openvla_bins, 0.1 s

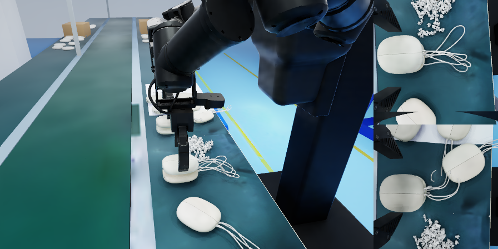R -69 -31 988, 1 88 47, 20 46 -87, 108. L -16 108 725, -1 87 50, 11 49 -86, 108. Camera 492, 1 -88 -47

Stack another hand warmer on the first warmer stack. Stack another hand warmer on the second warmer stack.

125 121 134 129 127 127 255 129 126 122 129 133 132 254
